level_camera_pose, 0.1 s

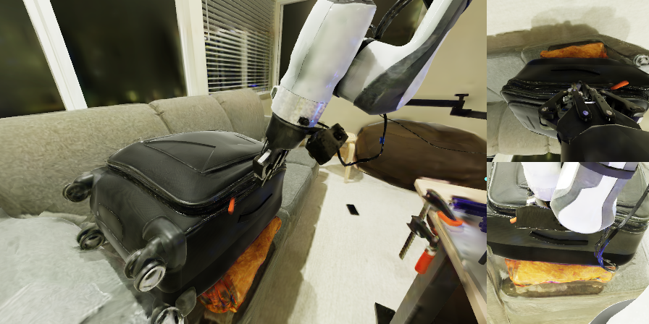R 43 226 396, -29 93 24, -62 1 -78, 22. Camera 579, -1 42 91, 100 2 0
R511556349471593524438501422022

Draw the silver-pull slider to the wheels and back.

R501555336477596518438500422000
